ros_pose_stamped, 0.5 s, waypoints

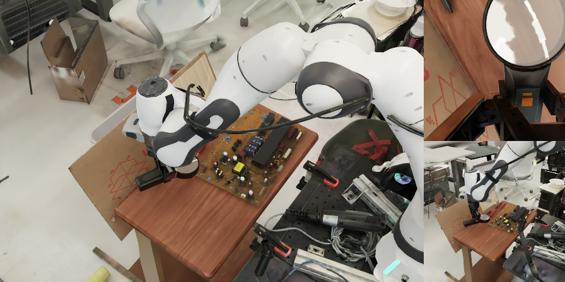R 619 233 73, 1 -1 -100, -95 31 -1, 44. Camera -7 684 1165, 43 -45 -78, -72 -70 0
pose: {position: {x: 0.6186, y: 0.2327, z: 0.0730}, orientation: {x: -0.586, y: 0.810, z: -0.004, w: 0.001}}
gripper: {position: 0.0438}

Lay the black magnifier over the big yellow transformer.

pose: {position: {x: 0.5842, y: 0.1863, z: 0.0857}, orientation: {x: -0.379, y: 0.925, z: 0.003, w: 0.000}}
gripper: {position: 0.0033}
